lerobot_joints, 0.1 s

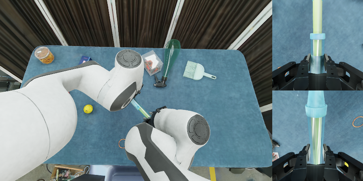R joints 13 -9 21 -160 55 169 69, 387 -45 149, 26 29 -92, -74 67 0, 26. L joints 15 9 -39 -134 9 141 -122, 470 46 143, 0 0 -100, 74 -67 0, 26. Camera 240 13 813, 38 2 -93, 9 -100 2
{"right_j1.pos": 13.1, "right_j2.pos": -9.4, "right_j3.pos": 20.6, "right_j4.pos": -160.4, "right_j5.pos": 54.7, "right_j6.pos": 169.5, "right_j7.pos": 68.6, "right_grip.pos": 31, "left_j1.pos": 15.3, "left_j2.pos": 8.8, "left_j3.pos": -38.7, "left_j4.pos": -134.4, "left_j5.pos": 8.7, "left_j6.pos": 141.0, "left_j7.pos": -122.1, "left_grip.pos": 31}

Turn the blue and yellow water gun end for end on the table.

{"right_j1.pos": 13.1, "right_j2.pos": -9.4, "right_j3.pos": 20.6, "right_j4.pos": -160.4, "right_j5.pos": 54.7, "right_j6.pos": 169.5, "right_j7.pos": 68.6, "right_grip.pos": 71, "left_j1.pos": 15.4, "left_j2.pos": 8.7, "left_j3.pos": -38.7, "left_j4.pos": -134.3, "left_j5.pos": 8.0, "left_j6.pos": 140.7, "left_j7.pos": -121.4, "left_grip.pos": 0}
